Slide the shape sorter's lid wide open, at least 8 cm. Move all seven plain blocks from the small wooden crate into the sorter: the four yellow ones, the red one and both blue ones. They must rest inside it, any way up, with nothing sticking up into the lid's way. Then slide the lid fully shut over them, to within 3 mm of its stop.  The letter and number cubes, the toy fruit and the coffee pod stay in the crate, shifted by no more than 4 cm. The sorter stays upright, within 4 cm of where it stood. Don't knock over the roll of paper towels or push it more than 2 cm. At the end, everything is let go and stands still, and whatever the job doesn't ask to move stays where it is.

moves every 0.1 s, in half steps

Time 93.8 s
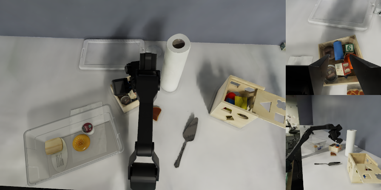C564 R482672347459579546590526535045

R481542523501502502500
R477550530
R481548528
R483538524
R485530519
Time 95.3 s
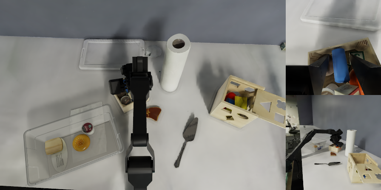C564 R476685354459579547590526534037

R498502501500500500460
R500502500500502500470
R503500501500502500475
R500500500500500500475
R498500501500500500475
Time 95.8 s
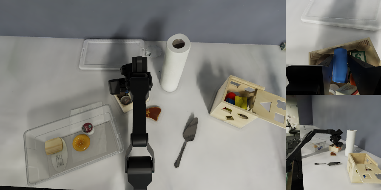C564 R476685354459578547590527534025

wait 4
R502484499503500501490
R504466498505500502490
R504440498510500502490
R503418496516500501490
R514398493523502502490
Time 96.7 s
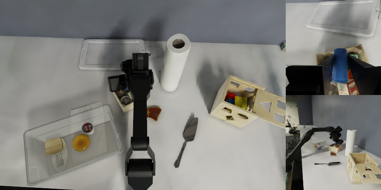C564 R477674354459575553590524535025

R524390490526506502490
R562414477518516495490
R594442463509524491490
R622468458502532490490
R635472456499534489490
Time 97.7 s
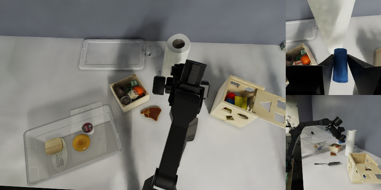C564 R533653338504573569599504489025

R643488472500534487490
R636494476500534487490
R630496481501532488490
R607498486502526490490
R586498488502520490490
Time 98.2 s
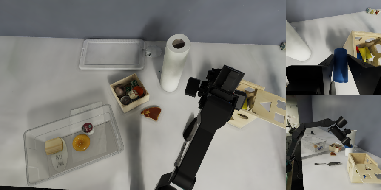C564 R565653332529571564593494464025

R561500491499516494490
R545498495500512496490
R521496498
R508496498
R500494500
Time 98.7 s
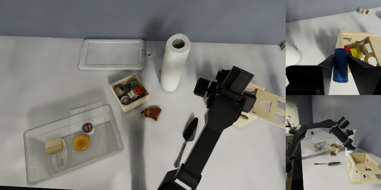C564 R572654332535571561590491458025

R498494501
hold
R500496500
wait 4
R517498498504502500490
R536498495509506500490
R573498490515512499490
R599496488522514500490
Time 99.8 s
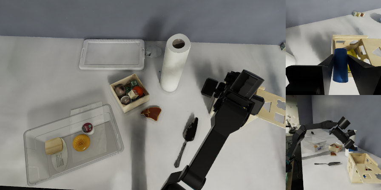C564 R582653331539565565588495453025

R609510494521514501490
R606526500519514502490
R569546512508508503490
R539560516500504504490
R513552516496500505490
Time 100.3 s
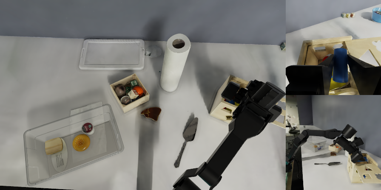C564 R601663332543561567583502445025

R505538511496500505490
R504516503
hold
hold
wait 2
R500500500500500500520
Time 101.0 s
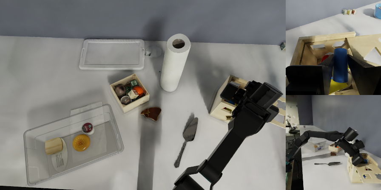C564 R601666332542562566583502445025

R502500499500500500520
R498482496502500499519
R494466492504500495500
R503448471506500495500
R517440453506502495500
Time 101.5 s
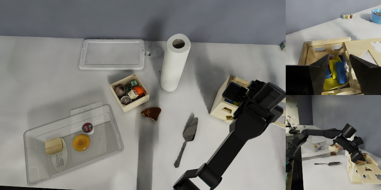C564 R602658329544559568583502445044

R536458439
R548476431503502501500
R538490447
R528494463
R507496487
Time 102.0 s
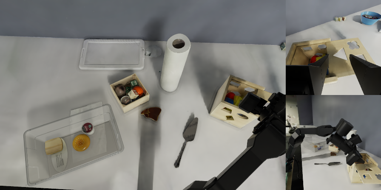C564 R610653316545558568582503443044

hold
hold
hold
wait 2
R500516500496500502460
R497530504493500504460
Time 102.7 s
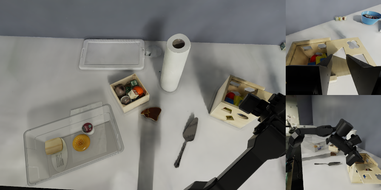C564 R610654316544558568583503444018

R499546503490500507471
R499552503488500508492
R500544500490500507500
R500534500491500505500
R501516502
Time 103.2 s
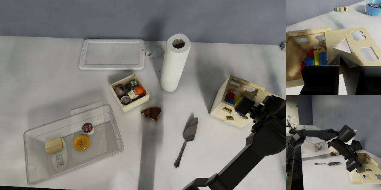C564 R610663316541565564583503444000

R501506502
R489508505
R482510509497496504500
R463510519496492505500
R449510524494490505500
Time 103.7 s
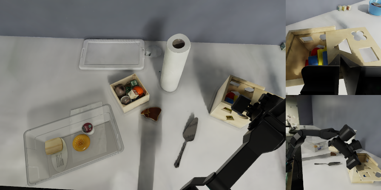C564 R605663319539566564584503446000

R437512530491488505500
R433510532491486505500
R433512532491486505500
R435512531492486506500
R442512527491488505500
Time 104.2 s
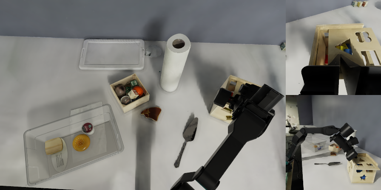C564 R589663326529571564590503456000

R451508523493490504500
R463508516495492503500
R475508513496494502500
R491508505
R495508503
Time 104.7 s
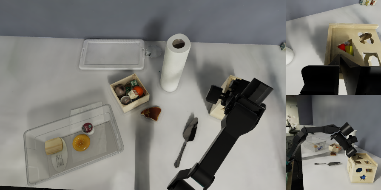C564 R583663329526573564592502460000

R496496500501500502500
R497482499504500500500
R491464496508500498500
R488450490509500495500
R490454489509500495500
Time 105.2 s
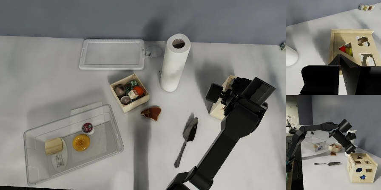C564 R581656328527569567592503461000

R492468493505500497500
R497486495
R499496498
hold
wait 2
R491490491500498500540
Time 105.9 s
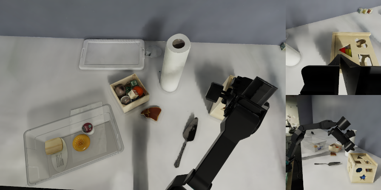C564 R580653328527568568592503461004

R486482478500500500540
R469462457500500500540
R459450442500500500540
R457448439500500500539
R460454444500500500526
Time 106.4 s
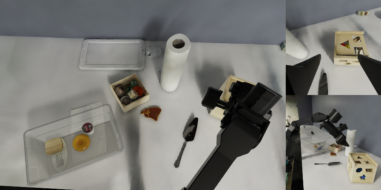C564 R572642316527568569592503461084

R471466461500500500505
R482480473
R490490489
R496500497
hold
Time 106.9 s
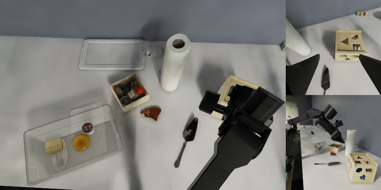C564 R569638311527568568592503461086

hold
hold
hold
hold
hold
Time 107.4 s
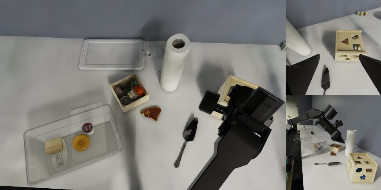C564 R569638311527568568592503461086

hold
hold
hold
hold
hold
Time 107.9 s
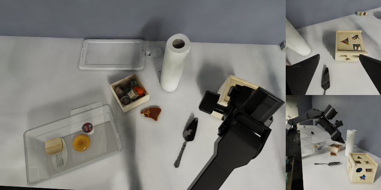C564 R568638311527568568592503461086

done
